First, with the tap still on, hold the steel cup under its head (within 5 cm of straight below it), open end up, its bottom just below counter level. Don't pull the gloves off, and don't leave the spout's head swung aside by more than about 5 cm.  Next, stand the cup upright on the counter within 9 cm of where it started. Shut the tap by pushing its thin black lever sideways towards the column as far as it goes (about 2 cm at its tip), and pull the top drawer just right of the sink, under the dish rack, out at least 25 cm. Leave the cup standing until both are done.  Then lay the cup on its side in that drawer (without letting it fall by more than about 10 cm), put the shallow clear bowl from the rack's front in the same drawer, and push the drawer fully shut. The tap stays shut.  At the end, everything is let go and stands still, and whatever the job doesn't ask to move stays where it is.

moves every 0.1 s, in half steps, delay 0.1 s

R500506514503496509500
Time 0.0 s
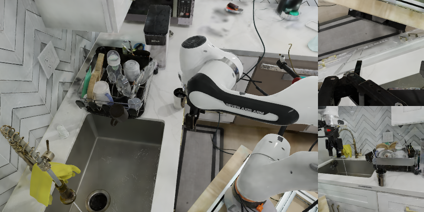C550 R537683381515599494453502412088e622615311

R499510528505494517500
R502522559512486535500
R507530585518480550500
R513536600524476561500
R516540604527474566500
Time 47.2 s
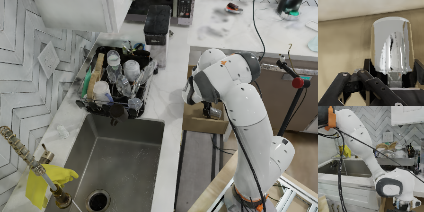C550 R577779468530595491473500404068e555633392

R503500494
R501500494
hold
hold
hold
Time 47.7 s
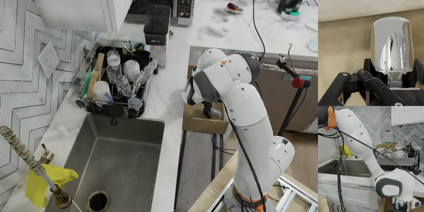C550 R577779467530595491472500404068e555633391

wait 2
R500500500500500500521
R500500500500500500521
R500500500500500500521
R500500500500500500514
R502476500500500500506
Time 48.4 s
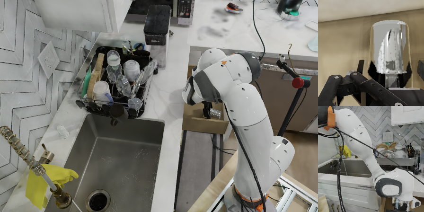C550 R577779468530595491472500404089e556632391

R504454501
R506408503
R512372502
R506342501498504500500
R496328499495510503500
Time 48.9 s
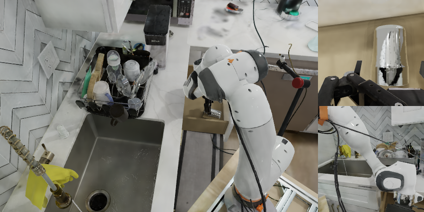C550 R578765470529595491472499404088e560625386

R473324503494528509500
R455324514491542515500
R432326527488558520500
R414332538487570526500
R407338547485578530500
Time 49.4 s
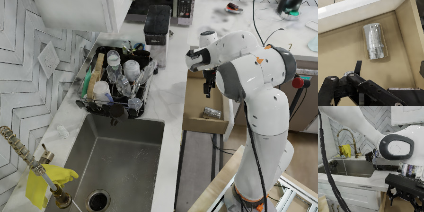C550 R568731470512597480448489415088e569615376

R404344552483582529500
R393352552481582529500
R385360555481580529500
R369380552481576527488
R355398550479574525488
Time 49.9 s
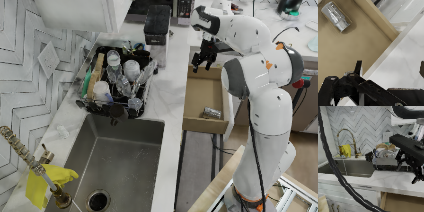C550 R549699477475593474419465454086e573614376

R342422543480570523477
R333438538480566521487
R330452531480562519474
R328460531482560519483
R355472527487550514481
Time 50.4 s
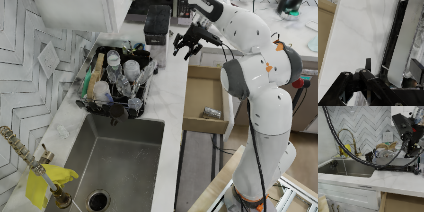C550 R519682481448583481416447494057e572614376

R383482520490540510488
R428494516493526505500
R461502511493518503500
R482510509496510501500
R488512510498508500500
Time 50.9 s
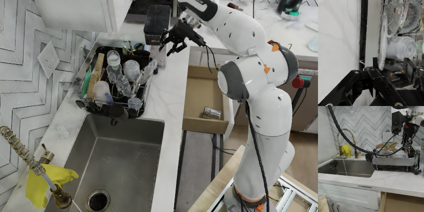C550 R506678483442580486419442509044e570614375

R490514508498506500500
R488516508498506500500
R489516506
R491514505
R493512505
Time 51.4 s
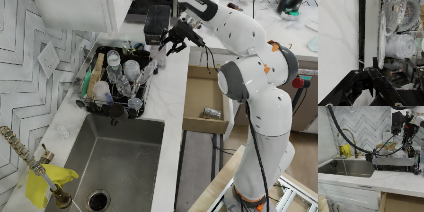C550 R505679483441580487419442511044e569614375

R495508503
R497504504
hold
R502498502
R504498503
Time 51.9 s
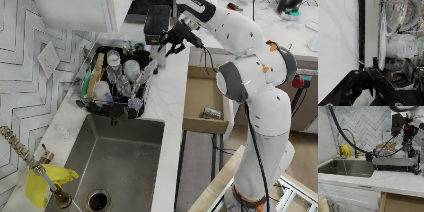C550 R504680483441580487419442512044e569615375

hold
hold
hold
hold
R487514496
R477532492
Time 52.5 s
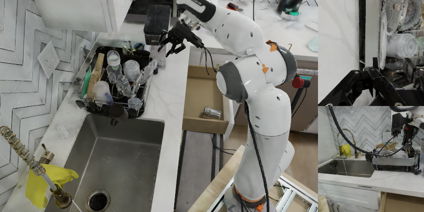C550 R504680483441580487419443512044e568615375

R463554489500498500492
R456570484500498500492
R456572482500498500493
R460568483
R468556486
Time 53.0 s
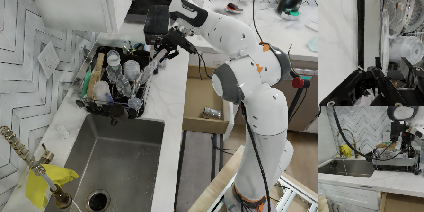C550 R496691482442581486418444512036e565616376

R474548487
R486530489
R494518491
R499508494
R501504494
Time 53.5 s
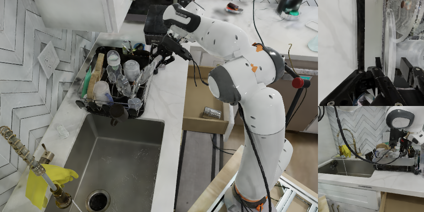C550 R493696481442581486418444513036e563618377

R501502494502498502464
R501502492502498502464
R501500492502498502467
R503496494500500502477
R505494495500500502486
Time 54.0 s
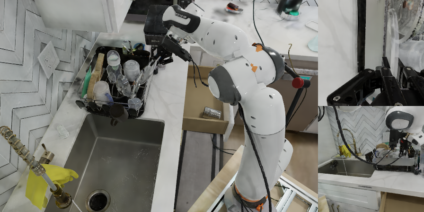C550 R492697481442580487418443511009e563617377

R505492497500500502492
R503494496500500500492
R500498498500500500492
hold
hold
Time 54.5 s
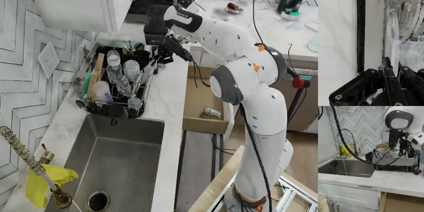C550 R493696480441580487419442511008e564617376

R512484500
R525466498
R545436496
R565414491
R584404486
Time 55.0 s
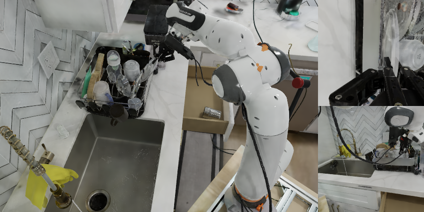C550 R496690481440579488420441510008e567615374

R595402488497500493492
R617438506498504487492
R632476525501508480492
R643524543502510476492
R645554554503512472492
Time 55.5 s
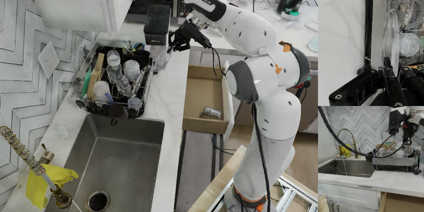C550 R518678484443582493418444511008e574611371

R646572558505510472492
R646580568507510471492
R643586574509510471492
R643590578509510473492
R629604577510508479492
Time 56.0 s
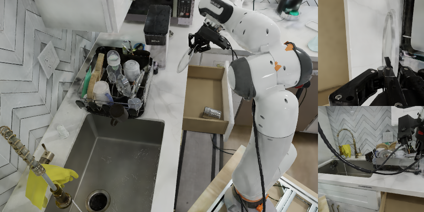C550 R545691494454589501412455516008e576613375

R618618578509506483492
R592636575507504493492
R566650573508504503492
R540662570506502511492
R523670567505500517492
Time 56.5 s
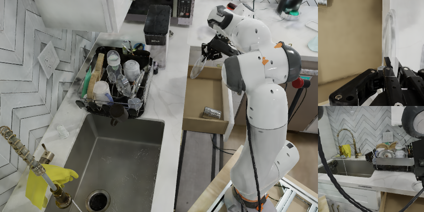C550 R562715505455589507413455517008e576621387

R503668563506500521492
R491662565508498524492
R469646564509498528492
R451634560509498532492
R433616555509498532492
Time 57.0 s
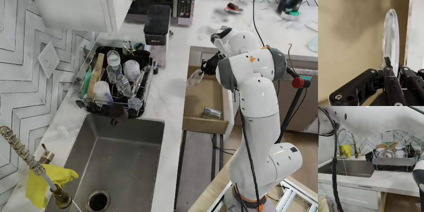C550 R560744511440579511423439516008e576634401

R424604550508498534492
R419594545509498532492
R420588541509498532492
R433576537508498526492
R445566533506498521492
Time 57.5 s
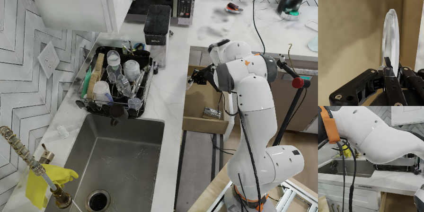C550 R545761515425564514437423514008e578647410

R460554532505498515492
R467546529506498513492
R479532525505496509492
R488522520503496507492
R495516517
